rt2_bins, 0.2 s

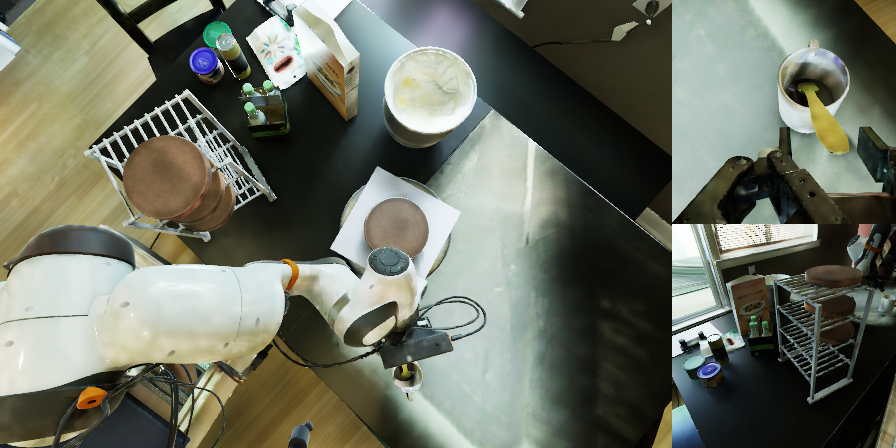R 322 -600 158, -42 -50 -76, -76 65 0, 53. Camera 430 -375 968, 7 9 -99, 54 -84 -4

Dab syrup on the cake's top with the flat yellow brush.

0 126 126 125 128 128 128 101
